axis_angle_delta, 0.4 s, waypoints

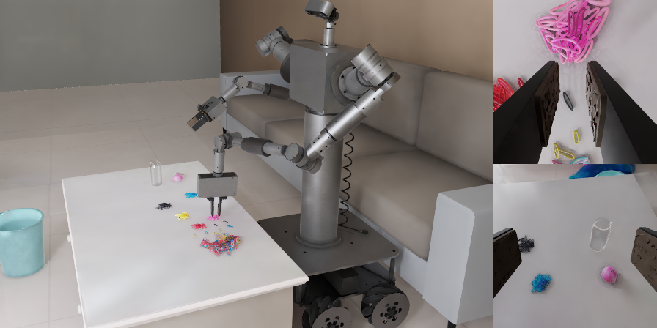R 377 -437 292, 80 1 -60, -2 -100 -4, 78. L 396 -42 42, 5 -9 -100, -100 8 -6, 18. Camera 895 1678 897, -32 -88 -34, -94 34 0

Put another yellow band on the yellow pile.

right position: 0.0 0.1 0.0; rotation: 0.78 -0.01 0.63 0.1
left position: 0.6 7.7 -0.1; rotation: 0.74 0.36 0.57 7.3; gripper: 1.7
